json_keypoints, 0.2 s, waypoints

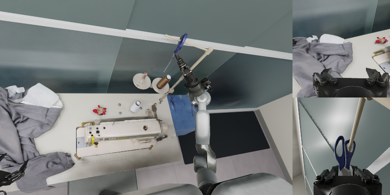R 631 -230 559, 55 68 49, 80 -27 -53, 32. L 292 449 198, 75 -33 -57, -38 -92 2, 89. Camera 154 213 1092, 39 -39 -84, -17 -92 35
{"right": {"points": [564.8, -311.6, 500.3, 610.3, -223.5, 572.7, 651.9, -237.4, 544.9]}, "left": {"points": [201.5, 487.8, 266.9, 270.9, 398.2, 199.4, 312.8, 499.3, 196.9]}}

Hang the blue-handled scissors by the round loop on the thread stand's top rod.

{"right": {"points": [559.9, -317.7, 496.6, 619.0, -234.9, 561.0, 634.9, -240.3, 550.3]}}
